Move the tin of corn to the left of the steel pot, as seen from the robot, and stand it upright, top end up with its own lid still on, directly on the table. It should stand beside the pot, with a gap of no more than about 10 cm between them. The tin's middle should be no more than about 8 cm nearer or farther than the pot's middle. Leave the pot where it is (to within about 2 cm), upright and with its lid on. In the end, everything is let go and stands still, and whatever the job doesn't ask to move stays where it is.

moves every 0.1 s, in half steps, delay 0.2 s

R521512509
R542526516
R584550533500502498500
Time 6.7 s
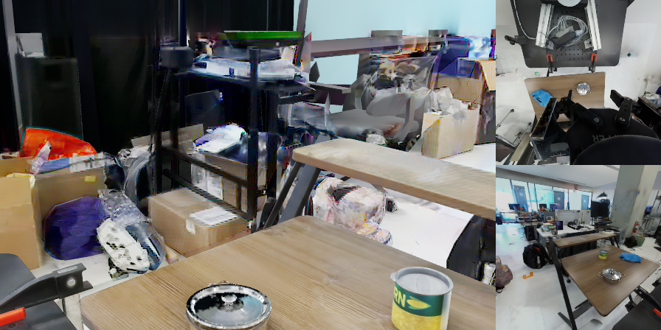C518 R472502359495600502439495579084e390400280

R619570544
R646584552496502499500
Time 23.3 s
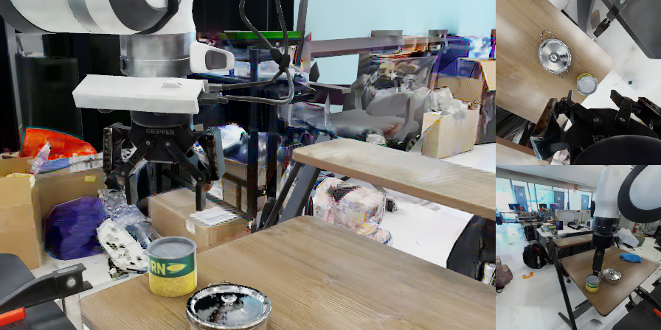C518 R476568410499600500402500520084e443419337

hold
hold
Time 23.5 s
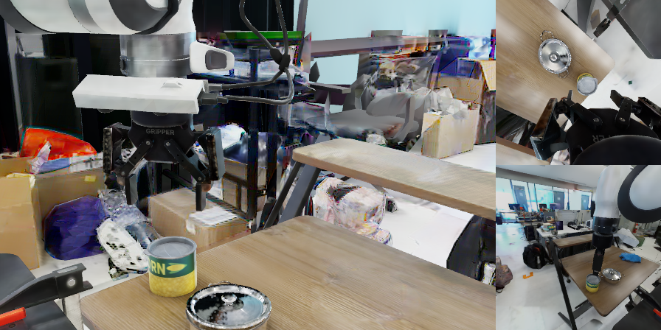C518 R476568410499600500402500520084e443419337

done
